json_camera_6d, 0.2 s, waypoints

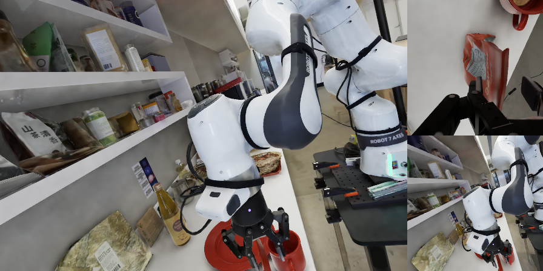R 131 254 401, 38 90 20, 92 -38 -5, 50. Camera 531, -37 -91 -19
{"arm": {"position": [0.131, 0.254, 0.401], "rotation": [-0.032, -0.198, 0.980, 0.925, -0.378, -0.047], "gripper": 0.050}}

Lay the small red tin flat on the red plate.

{"arm": {"position": [0.128, 0.244, 0.400], "rotation": [-0.032, -0.198, 0.980, 0.925, -0.377, -0.046], "gripper": 0.050}}
